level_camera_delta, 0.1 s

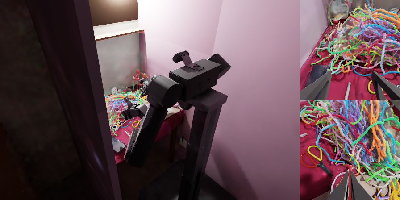R -61 790 1223, -67 73 -18, -26 0 97, 4. L -171 773 976, -68 54 50, 61 2 79, 69. Camera 944, 0 56 83, 100 0 0

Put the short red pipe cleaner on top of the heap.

R455472491500498503496 L500500500500500500501
